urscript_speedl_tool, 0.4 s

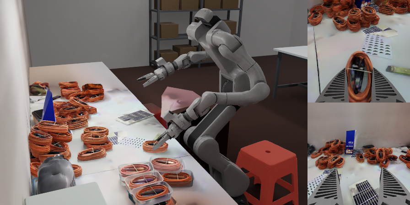R -81 629 2109, -87 38 -31, -33 1 94, 119. L 13 856 1653, -69 72 10, 14 0 99, 70. Camera 893, 0 34 94, 100 0 0

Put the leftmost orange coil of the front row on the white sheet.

speedl(in_tool([0.000, 0.000, 0.000, 0.00, 0.00, 0.00]), a=5) # right
rq_move(3) # right
speedl(in_tool([0.000, -0.001, 0.000, 0.01, 0.00, -0.01]), a=5) # left
rq_move(26) # left
